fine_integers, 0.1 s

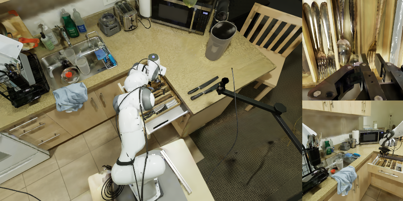R 656 -376 -34, 9 -8 -99, 99 7 8, 18. Camera -143 -4 1306, 42 -18 -89, -39 -92 0
65602,-37634,-3392,20576,22071,-1,1812

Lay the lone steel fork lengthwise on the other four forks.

66565,-37836,-3840,20413,21923,-1,1815
